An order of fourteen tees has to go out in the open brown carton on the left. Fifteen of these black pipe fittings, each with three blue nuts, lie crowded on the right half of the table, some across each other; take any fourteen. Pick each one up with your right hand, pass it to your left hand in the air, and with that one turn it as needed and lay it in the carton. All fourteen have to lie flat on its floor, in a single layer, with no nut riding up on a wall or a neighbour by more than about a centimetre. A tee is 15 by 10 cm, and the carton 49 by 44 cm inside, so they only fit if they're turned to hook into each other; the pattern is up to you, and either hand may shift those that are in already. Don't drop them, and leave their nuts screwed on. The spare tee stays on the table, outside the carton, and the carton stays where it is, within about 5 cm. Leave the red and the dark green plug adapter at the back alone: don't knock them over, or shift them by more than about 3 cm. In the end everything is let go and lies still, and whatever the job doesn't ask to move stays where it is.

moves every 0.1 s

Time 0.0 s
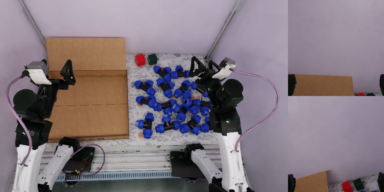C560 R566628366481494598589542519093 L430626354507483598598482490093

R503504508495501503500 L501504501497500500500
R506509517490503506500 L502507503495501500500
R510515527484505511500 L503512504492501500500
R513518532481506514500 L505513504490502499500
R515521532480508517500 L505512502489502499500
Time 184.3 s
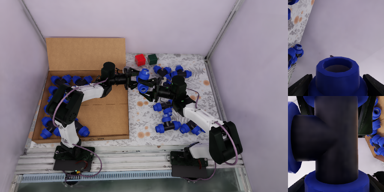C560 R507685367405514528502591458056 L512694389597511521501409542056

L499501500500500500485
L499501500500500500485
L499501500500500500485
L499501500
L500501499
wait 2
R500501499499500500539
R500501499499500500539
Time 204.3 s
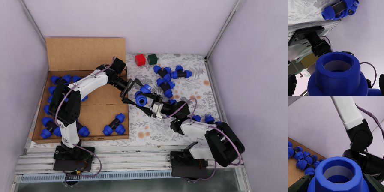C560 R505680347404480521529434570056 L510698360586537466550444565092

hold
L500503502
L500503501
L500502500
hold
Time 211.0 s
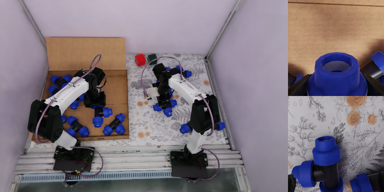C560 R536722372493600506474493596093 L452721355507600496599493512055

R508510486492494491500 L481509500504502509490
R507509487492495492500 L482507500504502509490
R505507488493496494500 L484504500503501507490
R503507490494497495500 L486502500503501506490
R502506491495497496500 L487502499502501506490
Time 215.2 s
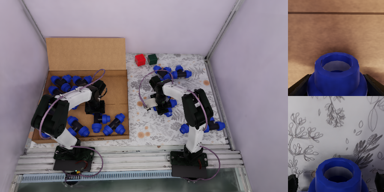C560 R538746368500600500466500594087 L448743356500600501600500509055

hold
hold
hold
hold
R500500499500500500460 L500500500500501500514
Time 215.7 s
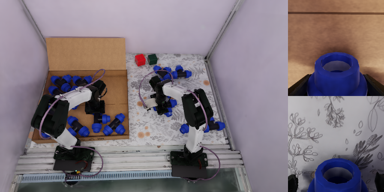C560 R538746368500600500466500594087 L448743356500600501600500509055

R500500499500500500460 L500500500500501500509
R500500500500500500467 L500500500500501500507
R500499500500500500486
R500499500500500500487
R500499500500500500487
hold
R500489501 L500485500
R499479501 L500470499
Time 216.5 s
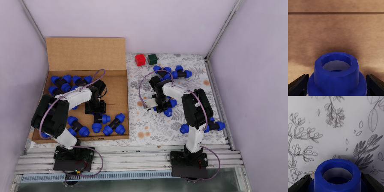C560 R538746368500600500466500594055 L448743356499600500600501509063

R495466503502504504490 L503451501501499497500
R489452507504509508490 L508434504504499494500
R483448512507514514490 L516434506508499487500
R478447514509519519490 L522442504508499482500
R476451514508521522490 L526456503508500478500
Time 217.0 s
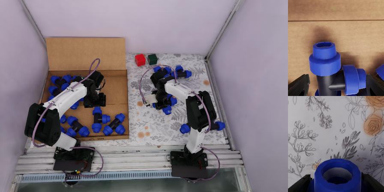C560 R536738369494600502473496596055 L451726359508599508599491508063

R474457515507522523490 L531462506509500476500
R472459516507522525490 L534464512512501474500
R470458519507522526490 L537462517515502472500
R469456519508522528490 L538462521516503471500
R469456518507521529490 L538463522517503471500
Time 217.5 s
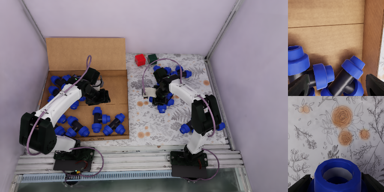C560 R528728373473596511501489599055 L461715361536592518593463503063

R470456517506520530490 L538465520516505472500
R470455516505519531490 L537466519517506472500
R470453516504518532490 L536464518518507472500
R469450516504517533490 L535463518519508471500
R469447515504515534490 L534462516519509472500
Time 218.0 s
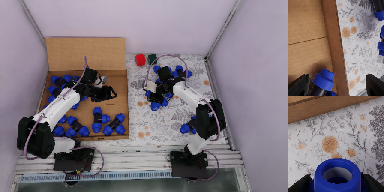C560 R522721377452585520526492596055 L472709366560575527579440490063

R470444514503514535490 L533460515520511472500
R471441512503512535490 L532460512521512473500
R472439511502510536490 L530460510522513473500
R473437508502508537490 L528460506523514474500
R474435505502506538490 L526460503524515474500
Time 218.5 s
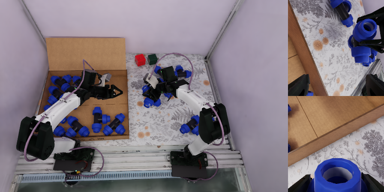C560 R515711379432569527542507590055 L481704369580553529560426470063

R475433502501504538490 L523461498525517475500
R476430499501502538490 L521463495525517476500
R478427495501499538490 L519466490526518478500
R481427490500497538490 L517469486526519479500
R484427483500494538490 L515476480526520481500
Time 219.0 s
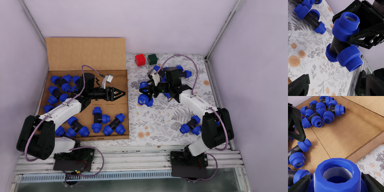C560 R510701378415545528543529585055 L487699366593528523536424445063

R486428478499491537490 L513481476526521482500
R488431472499488535490 L512486470525521483500
R490434470500486532490 L510487468525520485500
R493441472502487526490 L509486471522517487500
R494447473504487521490 L510485475520514490500
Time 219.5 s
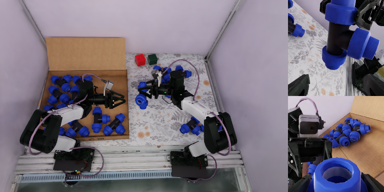C560 R507690370404520519526550582055 L489700358599510510514434426063

R494453475505488517490 L511487477516512492500
R495459477506489514490 L511490479513510493500
R496464479506491512490 L509493482511508494500
R496466481506492511490 L507494485509507495500
R496468481507492510490 L507494487508506496500
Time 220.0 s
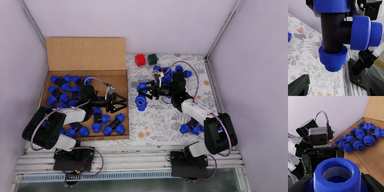C560 R507686366401510512516556582055 L492700352600504502504442419063

R496468481507492510490 L507494487507506496500
R495469480507492509490 L507496486507506496500
R495471481507493508490 L506497488505506497500
R495472484508494507490 L504495491504504497500
R496473486508495506490 L503494493504503497500
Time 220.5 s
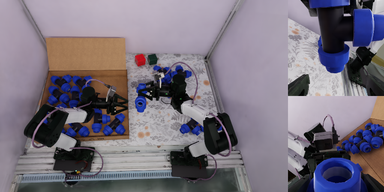C560 R506685364401506509510557581055 L493700350600502499501446416063

R497474488508495505490 L503494494503503498500
R497475488508496505490 L503495494502503498500
R497476489508496505490 L503495495502503499500
R498477490508497504490 L502496496502502499500
R499483494506498503490 L501497498
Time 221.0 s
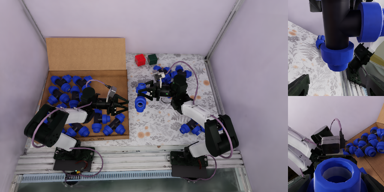C560 R505680361400502505506553584055 L494700349600501497498447415063

R500491498503499502490 L500497499
R499497502 L500498500
R499500503
R499502503
R499503503
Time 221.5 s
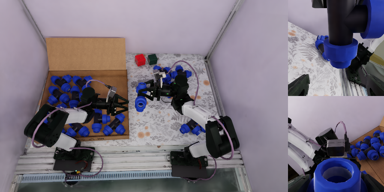C560 R506677360400500504504551586055 L494699348600501497498448415063

R499503503
R499503503
R499503503
R499502503
R500501502
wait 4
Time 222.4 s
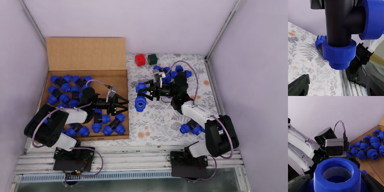C560 R505678361400501504504552585055 L494699348600501497498448415063

hold
hold
hold
L508497500499502499530
L515496499499504499530
L524496499499504499521
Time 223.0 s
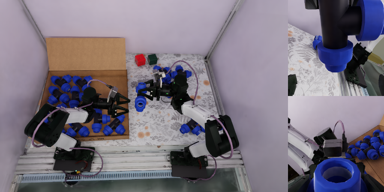C560 R505678361400500504504552585055 L496698347600500493494449414092

L528500501
L527502503
L524503506497497500500
L520502508498496500500
L514502509498496500500
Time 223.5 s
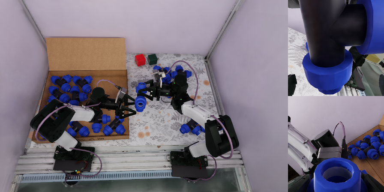C560 R505678361400501504504552585055 L505698345599500489491448415092

L511502508498496500500
L510502508498496500500
L511502507498497500500
L512502506498497500500
L512502506499497500500
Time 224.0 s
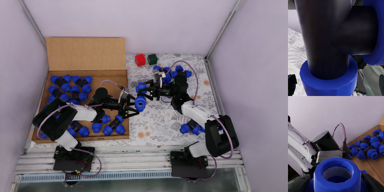C560 R505678361400501504504552585055 L509698345599500490492448415092

L512502506499497500500
L509502507499497500500
L505503507499497500500
L503503507
L502503506
